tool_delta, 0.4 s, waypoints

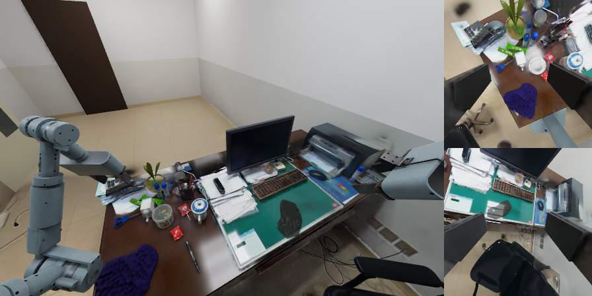R 428 330 297, 1 83 56, 78 -36 51, 88. L -419 458 404, 0 95 33, 100 0 0, 88. Base. Head 0 37. Camera 795, 0 60 80, 100 0 0

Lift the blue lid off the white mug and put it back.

R500500500500500500500 L500500500500500500500 B509501500
